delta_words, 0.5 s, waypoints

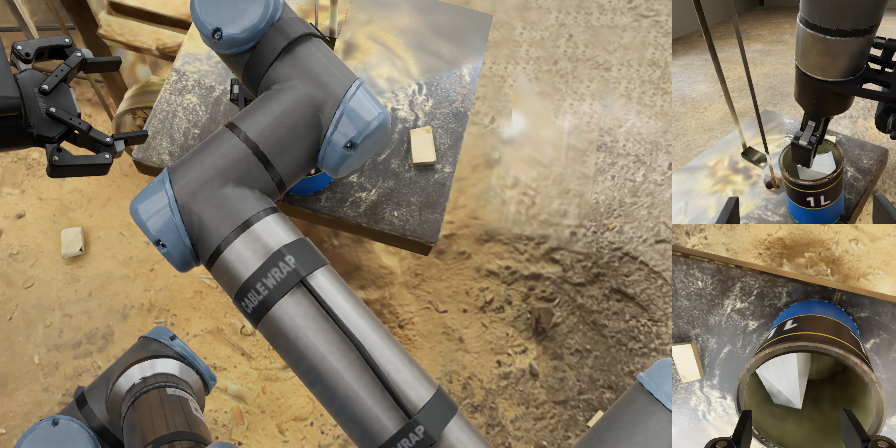R -12 781 350, 17 98 13, -98 17 6, 63. L -193 655 306, 82 47 34, 38 2 -93, 88. Camera 1586, 4 97 25, 100 -4 0

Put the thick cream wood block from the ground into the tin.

R left 78 up 93 near 24 tipnear 3 ccw 2 tipleft 30 close 1 L right 0 tipaway 0 close 1
